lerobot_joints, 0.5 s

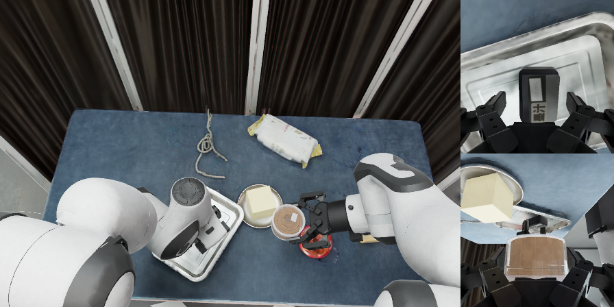R joints 8 1 -19 -152 64 112 -16, 367 -137 158, -2 85 -53, -100 -2 1, 75. L joints 3 13 -21 -156 18 167 56, 366 100 29, 0 0 -100, -70 72 0, 77. Camera 68 -2 1124, 45 2 -89, 5 -100 0
{"right_j1.pos": 8.0, "right_j2.pos": 1.1, "right_j3.pos": -18.9, "right_j4.pos": -151.9, "right_j5.pos": 64.2, "right_j6.pos": 112.4, "right_j7.pos": -15.9, "right_grip.pos": 88, "left_j1.pos": 3.2, "left_j2.pos": 12.8, "left_j3.pos": -20.8, "left_j4.pos": -155.6, "left_j5.pos": 18.4, "left_j6.pos": 167.0, "left_j7.pos": 55.5, "left_grip.pos": 91}

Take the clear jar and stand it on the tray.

{"right_j1.pos": 8.0, "right_j2.pos": 1.1, "right_j3.pos": -18.9, "right_j4.pos": -151.9, "right_j5.pos": 64.2, "right_j6.pos": 112.4, "right_j7.pos": -15.9, "right_grip.pos": 41, "left_j1.pos": 5.8, "left_j2.pos": -1.2, "left_j3.pos": -36.5, "left_j4.pos": -150.0, "left_j5.pos": -20.0, "left_j6.pos": 148.3, "left_j7.pos": 55.4, "left_grip.pos": 100}
